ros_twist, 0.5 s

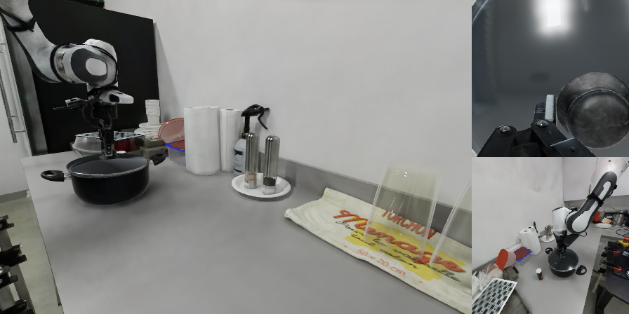R 479 254 154, -9 0 -100, 12 99 -1, 66. Camera 255 -595 391, 67 68 -30, 71 -70 3

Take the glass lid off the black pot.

twist: {linear: {x: -0.002, y: 0.004, z: 0.008}, angular: {x: 0.01, y: 0.01, z: 0.01}}
gripper: {position: 0.007}
